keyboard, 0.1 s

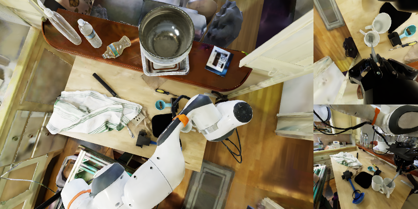R 284 796 43, 3 100 4, -82 0 57, 22. Camera 989, 0 99 12, 100 0 0

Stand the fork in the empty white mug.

> r4 w1 z22
